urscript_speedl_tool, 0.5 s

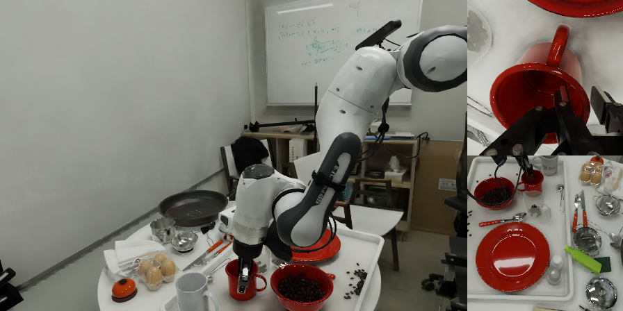R -9 544 706, -16 98 15, -6 14 -99, 29. Camera 607, -1 26 97, 100 5 0

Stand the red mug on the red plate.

speedl(in_tool([-0.006, -0.006, -0.044, 0.00, 0.00, 0.00]), a=5)
rq_move(255)
